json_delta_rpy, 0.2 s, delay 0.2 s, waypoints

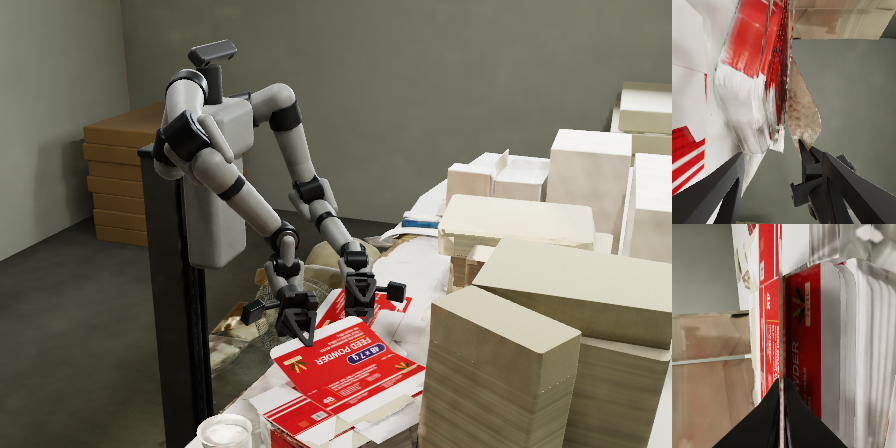R 415 -431 117, 60 -72 -35, -32 18 -93, 2. L 448 -188 79, 42 -91 -4, 6 -1 100, 49. Camera 926 -1647 841, -33 88 -34, 94 35 0

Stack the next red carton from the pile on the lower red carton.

{"right": {"position": {"x": -41.3, "y": 52.3, "z": 5.0}, "rotation": {"roll": -0.2, "pitch": 0.3, "yaw": 8.8}, "grip": 0.00}, "left": {"position": {"x": 0.9, "y": 0.4, "z": -0.1}, "rotation": {"roll": 0.3, "pitch": 0.4, "yaw": 0.2}, "grip": 0.55}}
